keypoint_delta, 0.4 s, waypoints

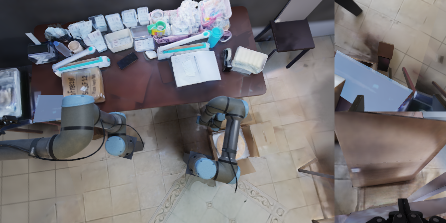R 479 1634 418, 9 78 61, 97 -22 14, 0. L -848 920 93, 0 100 0, -81 0 -59, 87. Camera 1258, 0 98 20, 100 0 0

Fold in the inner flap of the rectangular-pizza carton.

R513498481493508491493509492 L500500500497501497504500502
